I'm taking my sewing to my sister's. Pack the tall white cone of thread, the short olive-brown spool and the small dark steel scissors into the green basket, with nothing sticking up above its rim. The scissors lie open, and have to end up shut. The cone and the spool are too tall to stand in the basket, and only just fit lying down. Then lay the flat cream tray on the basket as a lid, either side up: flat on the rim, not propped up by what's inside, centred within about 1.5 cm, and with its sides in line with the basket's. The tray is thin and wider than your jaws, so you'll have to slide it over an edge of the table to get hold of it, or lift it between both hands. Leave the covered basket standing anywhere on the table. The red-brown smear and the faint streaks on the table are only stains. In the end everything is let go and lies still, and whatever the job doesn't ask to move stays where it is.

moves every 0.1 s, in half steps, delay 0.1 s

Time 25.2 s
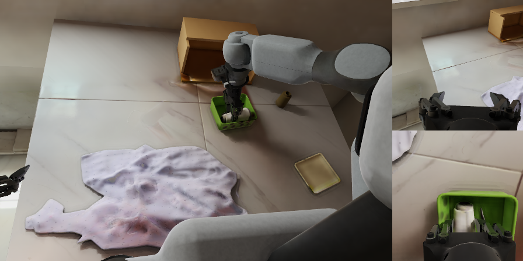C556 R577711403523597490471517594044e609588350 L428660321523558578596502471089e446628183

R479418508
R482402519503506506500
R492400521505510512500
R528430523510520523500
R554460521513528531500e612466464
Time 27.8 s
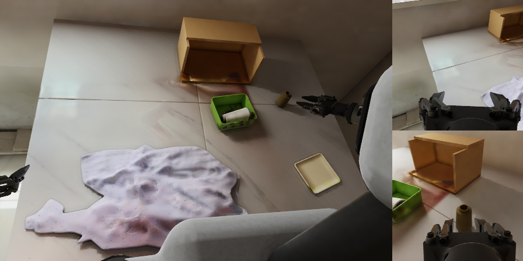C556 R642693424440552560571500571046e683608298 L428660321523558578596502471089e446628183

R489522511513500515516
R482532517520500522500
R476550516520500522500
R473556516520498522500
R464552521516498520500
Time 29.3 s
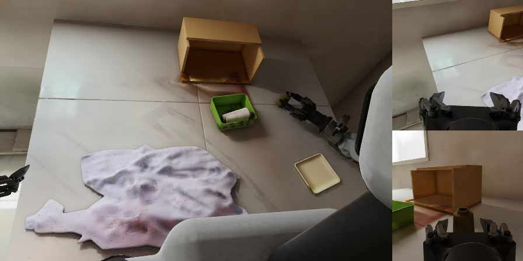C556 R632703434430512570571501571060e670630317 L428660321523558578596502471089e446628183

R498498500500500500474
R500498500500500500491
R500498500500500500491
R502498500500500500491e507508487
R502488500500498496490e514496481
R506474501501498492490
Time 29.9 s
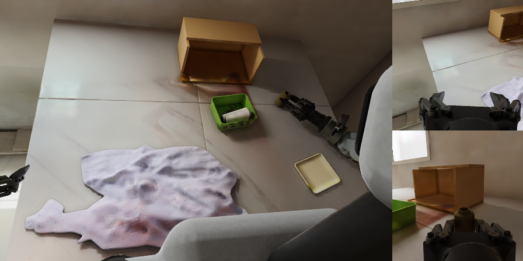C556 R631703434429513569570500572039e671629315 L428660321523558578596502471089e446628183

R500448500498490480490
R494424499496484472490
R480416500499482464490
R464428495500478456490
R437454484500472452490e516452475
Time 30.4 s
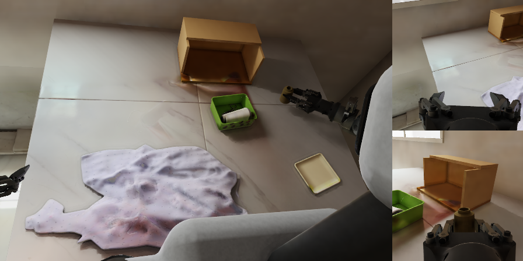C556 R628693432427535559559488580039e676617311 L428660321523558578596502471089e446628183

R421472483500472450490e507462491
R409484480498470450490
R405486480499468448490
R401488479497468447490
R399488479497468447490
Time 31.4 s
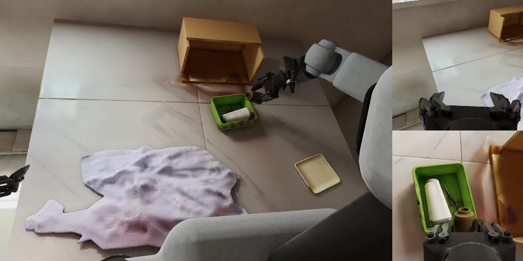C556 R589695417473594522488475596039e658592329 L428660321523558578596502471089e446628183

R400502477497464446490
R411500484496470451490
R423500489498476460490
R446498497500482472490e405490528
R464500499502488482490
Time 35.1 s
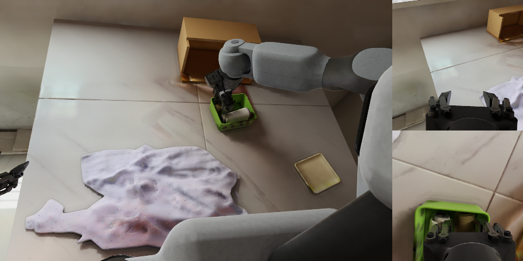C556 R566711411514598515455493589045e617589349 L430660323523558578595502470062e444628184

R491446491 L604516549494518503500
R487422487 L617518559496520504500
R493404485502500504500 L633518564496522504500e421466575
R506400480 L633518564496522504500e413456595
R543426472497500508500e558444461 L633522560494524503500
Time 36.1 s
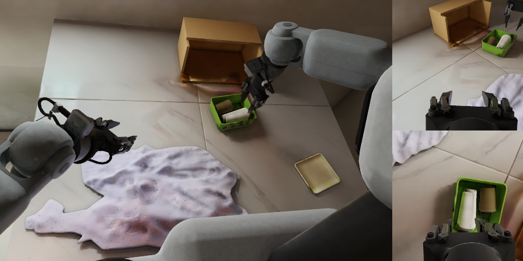C556 R585689398505600508454495589044e642575334 L490669354543566562580504440060e411614235

R629514453491504515500 L636528524494522503500
R627514451491506515500 L637528520493522505500
R627516451491506515500 L636530508493522505500
R627516451491504515500 L637528500496522504500
R627516453491506515500 L638528488496520504500
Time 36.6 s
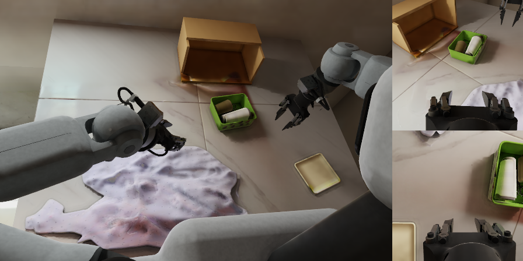C556 R616692387492600500454497589044e668583314 L525675359551571549567504426060e413609279

R626514457493506515500 L638528480496520504500e577472647
R624516457493506515500 L636528466496520502500e588462634
R622516457491506515500 L624530459495520506500
R624516457491506515500 L625532451495520506500
R624516457493506515500 L629530451496518504500
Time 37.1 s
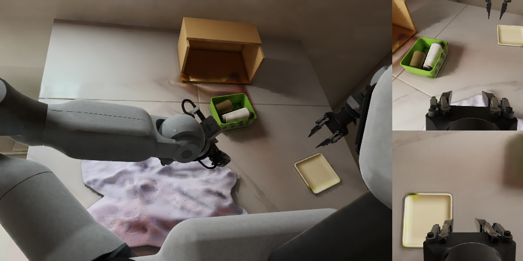C556 R648696375480598491454499589044e682595297 L560683351556574537553502415060e435605313

R618526458493508513500 L629532449496518502500e630480592
R612534460491508513500e505508490 L627532453496518502500e637476580
R581550469493504509500e495492514 L602558465497514506500
R558562479496504502500 L589578474498510504500
R523550490 L554590485498506502500
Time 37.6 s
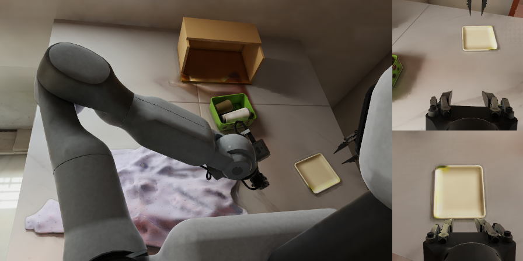C556 R673704366469594487456498590044e684600292 L591693340559576526539500408060e464606334

R509538493 L526590498
R500520498 L506570503
R498508498 L504546498
L504518502
Re495492508 L500508498
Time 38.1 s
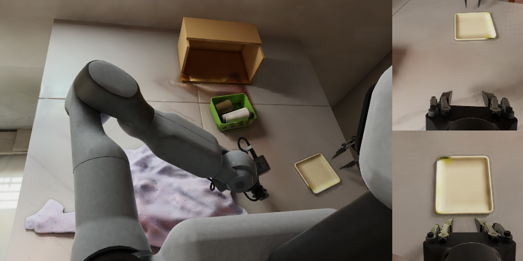C556 R675710365469594486457500590044e683600295 L597709339559577524538500408060e474616337

Re497492508
hold
hold
hold
hold
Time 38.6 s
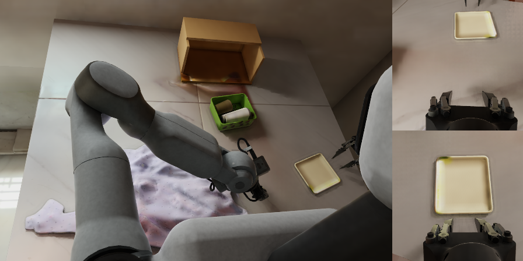C556 R675710365469594486457500590044e683599295 L597710339559577524538500408060e474617337

hold
hold
hold
R498512500498500500515 L502514500500502500500
R496526500498500500515 L504530502
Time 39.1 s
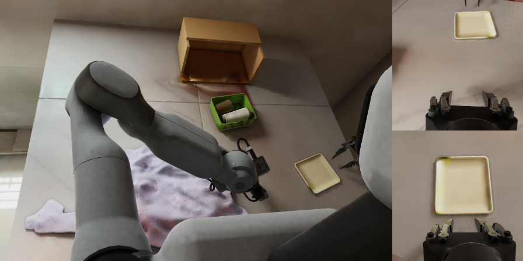C556 R674711365469594486457499590046e683599296 L597710339559577524538500407060e474617337

R500530496498500500511 L500534504
R502528496 L498528504
R504516498 L500514502
R504508498 L498508502
R505508494 L496508500
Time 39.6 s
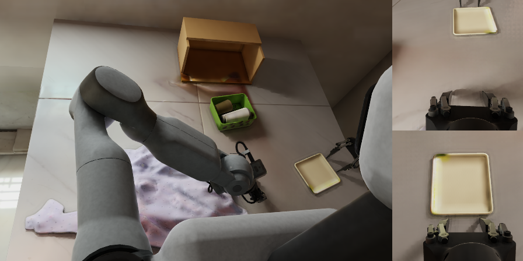C556 R673715366469594485456500590061e681598299 L598715339560576524537500407060e475620337

R505508494 L494508499
R505508494 L494508499
R505508494 L494508499
R505508494 L494508499
R505508494 L494508499
R505502492 L494508499
R503494492 L494508499
R499496490 L494508499
R495498493 L494508499
R487500491 L494508499
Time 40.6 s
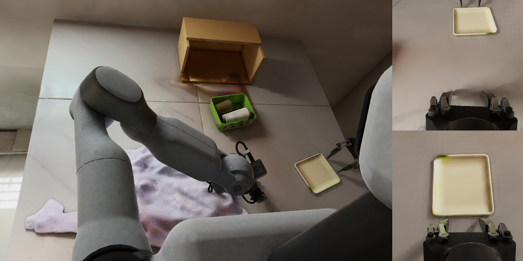C556 R673714365469594485457500590060e682599297 L598715339560576524537500407060e475620337

R479500488 L494508499
R457502484500502500500 L494508499
R440502479 L494508499
R428500478 L494508499
R428498480502502502500 L494508499
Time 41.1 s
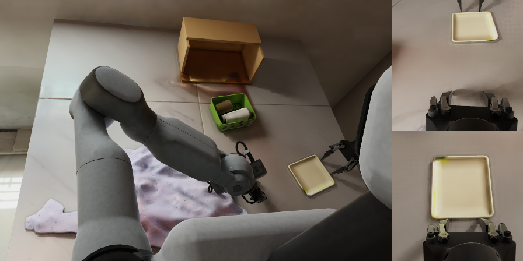C556 R664714362470594486459501591060e684601291 L598715339560576524537500407060e475620337

R428498480 L494508499
R426500479 L494508499
R428500480500502502500 L494508499
R428500478 L494508499
R430500480 L494508499
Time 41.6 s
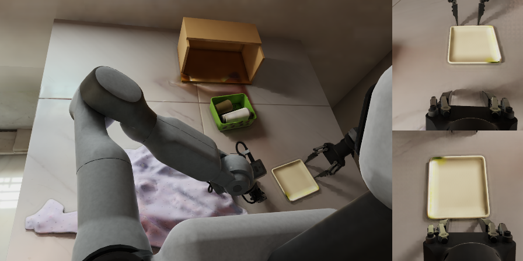C556 R646715357469594486461501592060e687606285 L598715339560576524537500407060e475620337

R429498482500500502500 L494508499
R447498485 L494508499
R463498489 L494508499
R482500496 L494508499
R494500499 L494508499
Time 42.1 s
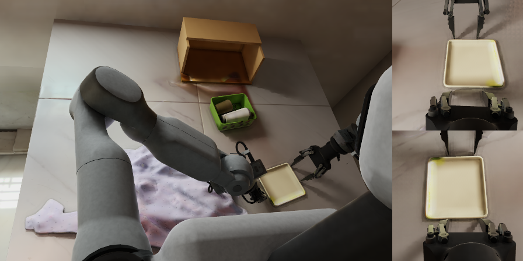C556 R633714353468594487462500592060e687607284 L598715339560576524537500407060e475620337

L494508499
L494508499
L494508499
L494508499
L494508499
L494508499
R500500498e503508492 L498502500
Re503508492 L502498502
R498502496 L502498502
L504500504
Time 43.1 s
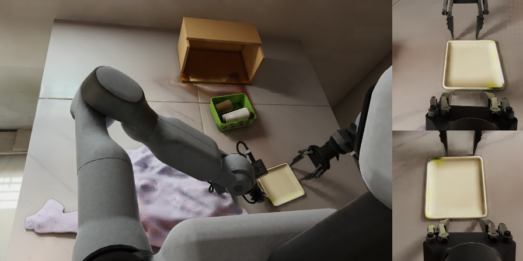C556 R633714353468594487461500592060e687608284 L598715339560577524537500407060e476620337

R496498498 L507496507
R494498497 L511494509
R488496495 L513492509
R482494494 L517488510
R480486494 L513480509
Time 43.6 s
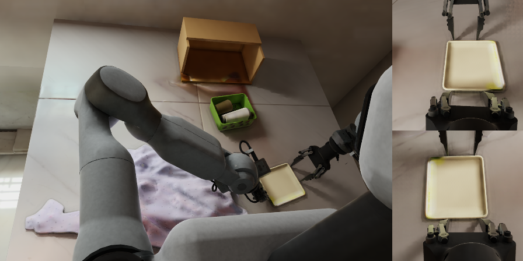C556 R633715353470595487462501593060e687608283 L599715339559578523537500407060e478619337

R480478494 L511472509
R482476494 L513466509
R482476494 L513462509
R482484494 L513470509
R482492496 L513478511
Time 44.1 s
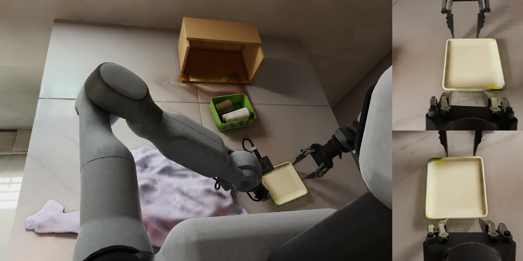C556 R633711353471595487462501593060e687610282 L599712339558578523537500407060e478617338

R482496494 L511482509
R482496494 L511482509
R482496494 L513482509
R482496494 L513482509
R482496494 L513482509
R482496494 L513482509
R478488502 L509474517
R473480510 L504468524
R463464529 L494450546
R458452542 L487436559
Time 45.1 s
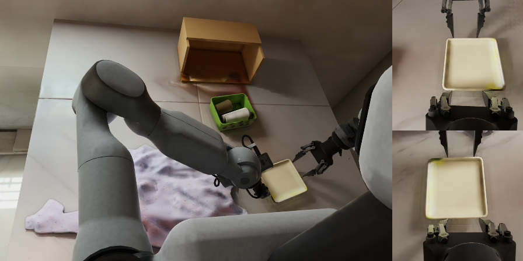C556 R631708355470594487462501593060e686607285 L598710341557579522537500407060e476615337

R453444560 L483426577
R450446568502500502500 L478428584
R443458577 L471440596503500494500
R438468583500500502500e439436595 L467450601e473448486
R434482589500502502500e429450600 L462464609504502496500e481452488
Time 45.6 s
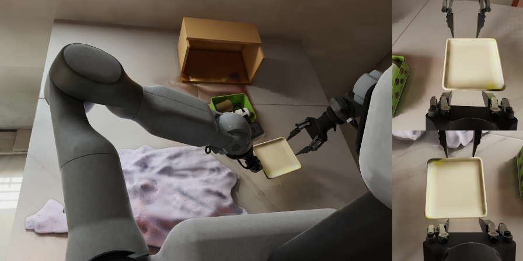C556 R623697372469594488464500593060e678591302 L589699358558579521535498407060e467605334

R432490592 L460476615504504496500
R428498592500502502500 L456484615502502496500
R426500592500502504500 L454486616504502496500
R426502592500502504500 L454486616504502496500
R426502592500502502500 L454486616502502496500
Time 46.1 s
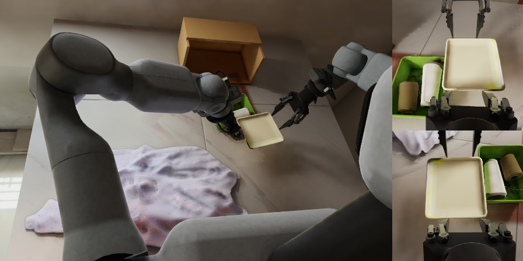C556 R611696396469594490469500595060e661584324 L576697384559578518531499405060e464599333

R430502582500502502500 L459488605502502496500
R435502573498502504500 L466490593504502498500
R448504546 L480492566
R457504528 L490490547
R469502507 L502490522
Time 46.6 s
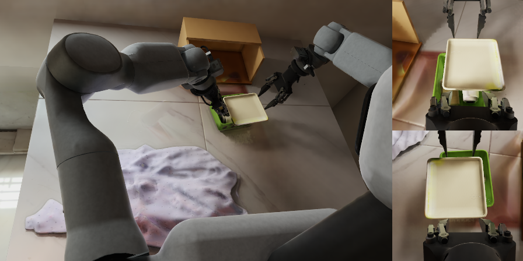C556 R601696414469595491473500596060e645588338 L566697404560578517528499404060e466599334

R474502498 L507488513
R477502490 L510488505
R477500490 L510490505e498508500
R477500490 L510490505
R477500490 L510486505
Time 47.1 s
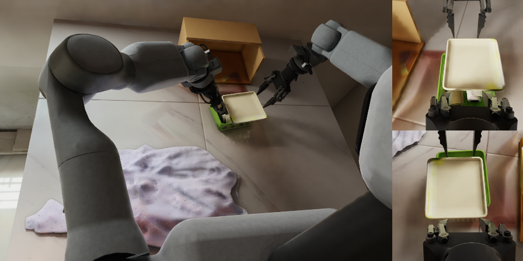C556 R601696416469595491472500596060e644589339 L566697405559579517528500404060e467600334

R477500492 L510484505
R477500492 L510484505
R466502493 L499486506
R456506494 L489488507
R438510499500496504500 L471492509
R424514499500494504500 L457494510502496496500
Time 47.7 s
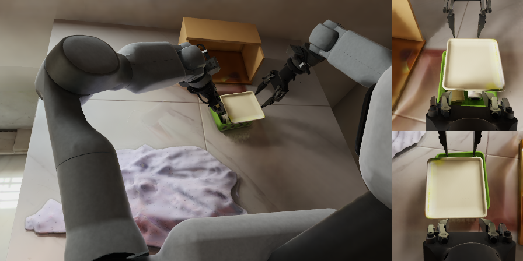C556 R598697416469595491472500596060e642590340 L563698406560578517528500404060e465601334

R428518498498494504500 L463500507
R442520495498494504500 L479504506
R462518495498496504500 L495504506
R468516493497496506500 L504504504e492518499
R472510494497498506500 L508496505e494516499
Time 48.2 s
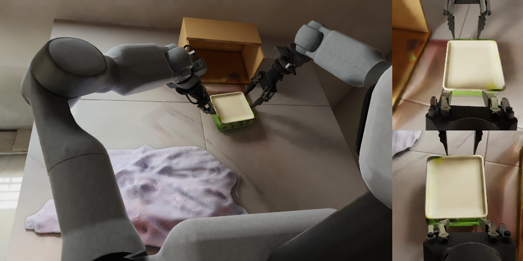C556 R590701417470595491470500595060e637592343 L555701406560578518530500404060e460602332

R475504492 L510490505
R475500492 L508488505
R475500492 L508488505
R475500492 L508488505
R475500492 L508488505
R475500492 L508488505
R475500492 L510488505
R488500497500500502500 L504494502500500498500
R504500500500500500500 L500502500500500500500
R506498501 L496498498
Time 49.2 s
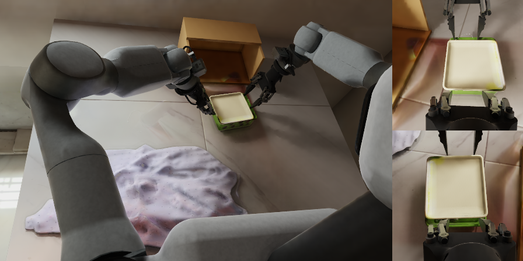C556 R590701417470595491470500596060e637592343 L555701406560578518530500405060e460604332

R510498503 L492496497
R512492503 L484490497
R512486503 L478482498
R520468506 L464468493
R529452511 L451458488
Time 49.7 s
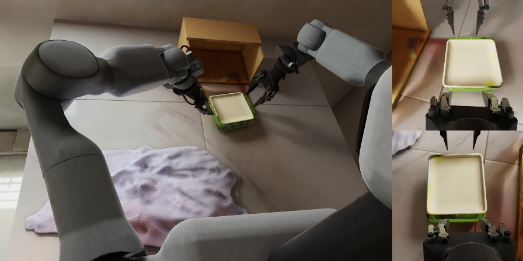C556 R593699418470595490470500595060e638591343 L553699405560578518529500404060e457602330

R535444515 L443452487
R533444515 L445452483
R523458510 L459466486
R511472507e494484497 L473478492
R504488502e492488499 L488490495
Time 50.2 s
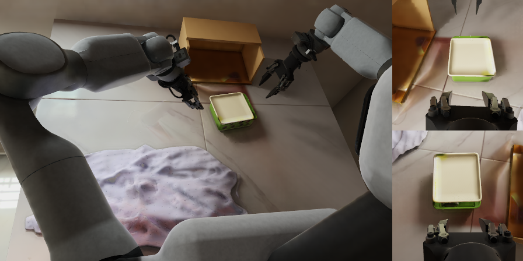C556 R600687420470595490470500595060e639588341 L541690401560578518530500404060e448595324

R504498502 L494494501
R496502500 L496498502
R496504498 L496498502
R496504498 L496498502
R496502498 L496498502
R496502498 L496498502
hold
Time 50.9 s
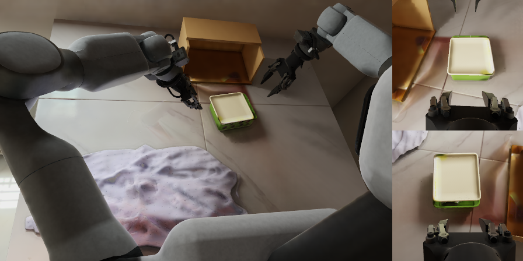C556 R601686421470595491470500595060e638587341 L540689401560578518530500404060e447595323

hold
hold
hold
hold
hold
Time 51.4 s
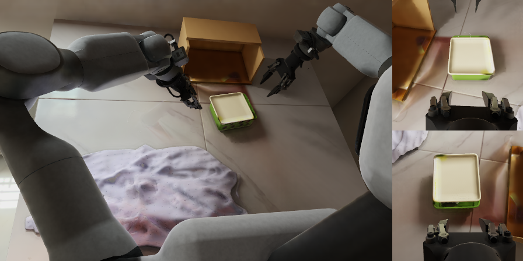C556 R601686420470595490470500595060e638587341 L540689401560578519530500405060e447595323

hold
hold
hold
hold
hold
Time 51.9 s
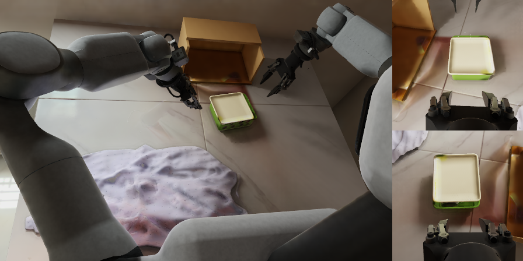C556 R601686420469595490470500595060e638587341 L540689401560578519530500405060e446595323

hold
hold
hold
hold
hold
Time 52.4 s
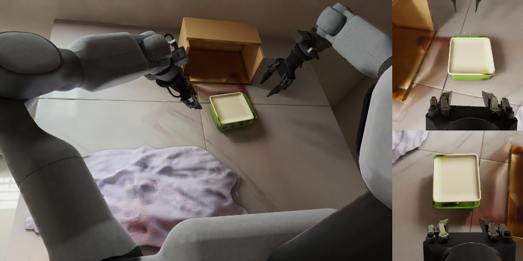C556 R601686420469595490470500595060e638587341 L540689401560578519530500405060e446595323

done
